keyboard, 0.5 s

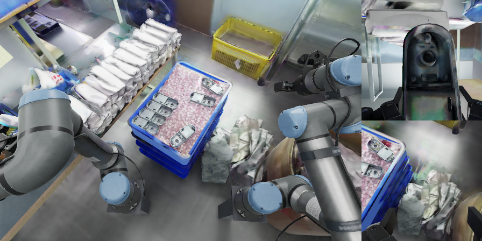R 437 622 489, 3 88 48, 100 1 -7, 87. L -598 670 354, 48 13 87, -87 0 49, 66. Camera 1046, 1 87 49, 100 -1 0

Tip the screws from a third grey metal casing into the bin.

L> d1 r46 k18 j10 x30
